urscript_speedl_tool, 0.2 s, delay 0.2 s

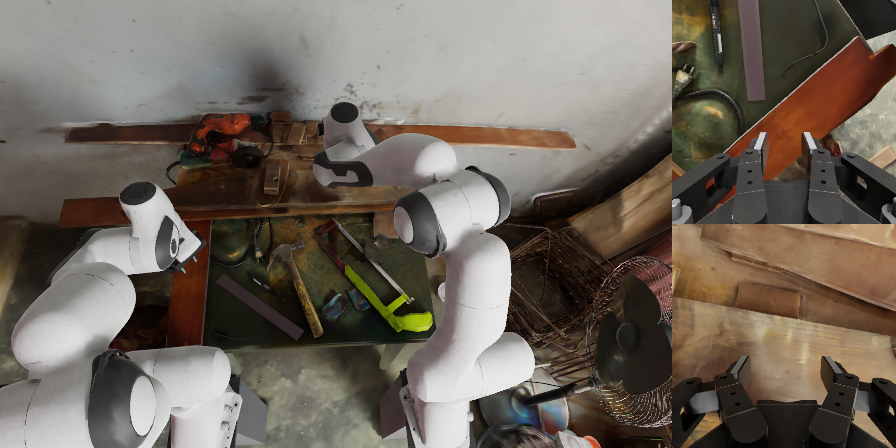R 11 1056 840, -6 97 24, 97 1 24, 63. L -383 1003 474, 0 100 1, -60 0 -80, 31. Camera 1196, 1 86 51, 100 -2 0

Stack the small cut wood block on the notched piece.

speedl(in_tool([-0.014, 0.148, -0.002, 0.07, -0.09, -0.22]), a=5) # right
rq_move(67) # right
speedl(in_tool([0.000, 0.000, 0.000, 0.00, 0.00, 0.00]), a=5) # left
rq_move(162) # left
